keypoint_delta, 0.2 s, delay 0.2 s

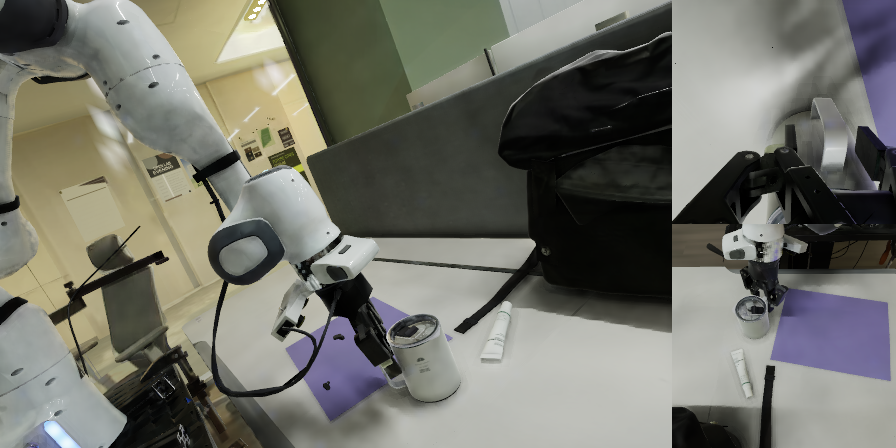R -47 338 533, 17 99 0, 3 -1 100, 49. Camera 403, -8 19 98, 92 39 0

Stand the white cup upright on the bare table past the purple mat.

R499499499502501541499501460
